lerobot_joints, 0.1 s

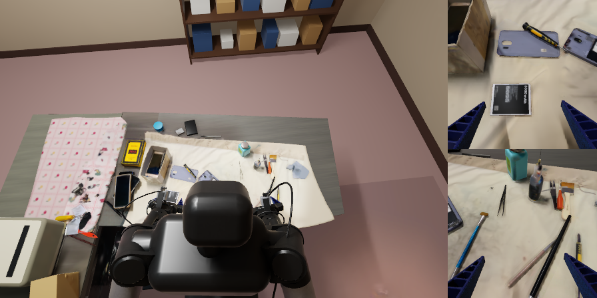R joints 48 -22 14 -142 -7 30 -89, 235 -220 103, 79 13 -60, 18 -98 2, 103. L joints 42 20 -9 -141 12 42 90, 249 227 85, 72 -13 -68, -17 -99 0, 101. Camera -27 -39 1243, 43 0 -90, 0 -100 0
{"right_j1.pos": 48.1, "right_j2.pos": -22.2, "right_j3.pos": 14.4, "right_j4.pos": -141.8, "right_j5.pos": -6.7, "right_j6.pos": 30.3, "right_j7.pos": -88.8, "right_grip.pos": 100, "left_j1.pos": 42.1, "left_j2.pos": 19.5, "left_j3.pos": -9.4, "left_j4.pos": -140.6, "left_j5.pos": 11.8, "left_j6.pos": 42.1, "left_j7.pos": 90.5, "left_grip.pos": 97}

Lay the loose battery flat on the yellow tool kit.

{"right_j1.pos": 48.1, "right_j2.pos": -22.2, "right_j3.pos": 14.4, "right_j4.pos": -141.8, "right_j5.pos": -6.7, "right_j6.pos": 30.3, "right_j7.pos": -88.8, "right_grip.pos": 100, "left_j1.pos": 35.6, "left_j2.pos": 20.9, "left_j3.pos": -7.4, "left_j4.pos": -139.5, "left_j5.pos": 13.6, "left_j6.pos": 51.1, "left_j7.pos": 89.1, "left_grip.pos": 93}
